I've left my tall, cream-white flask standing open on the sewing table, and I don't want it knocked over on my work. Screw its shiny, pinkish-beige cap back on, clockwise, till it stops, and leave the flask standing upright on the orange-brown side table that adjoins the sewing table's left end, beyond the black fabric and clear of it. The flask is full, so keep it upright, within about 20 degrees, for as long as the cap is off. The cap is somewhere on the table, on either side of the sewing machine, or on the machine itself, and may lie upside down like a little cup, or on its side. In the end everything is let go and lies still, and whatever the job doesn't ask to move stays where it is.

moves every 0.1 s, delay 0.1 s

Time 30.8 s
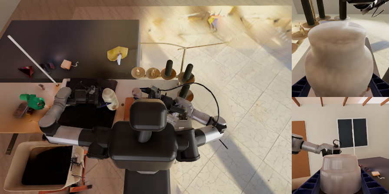C563 R478714368408466518518505598063e602733318 L436744375596524511512500401089e371700307

R487493502 L503492502
R487493503501498501490 L503492503500501499490
R487492503501498501490 L503492503
R487492503501498501490 L503492503
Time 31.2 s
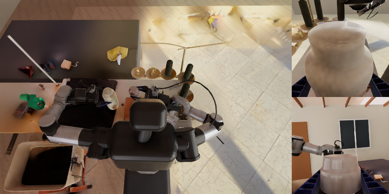C563 R474711369408465515515505599063e598734323 L437741375597524509509501400089e372700307

R486493503501498502490 L503493502500500499490
R488494503 L503492503
R488495502501498501490 L502493503500501499490
R486496503 L502494503
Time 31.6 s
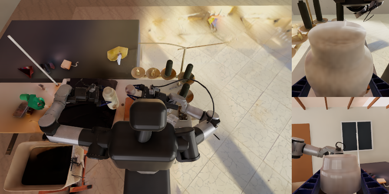C563 R469708370408463513512504599063e594735328 L438739375597524507507500400089e372699308

R485496503500498501490 L502495503
R485496503 L502495503500500499490
R485496503501498500490 L502494503
R485495502 L502495503e501495503
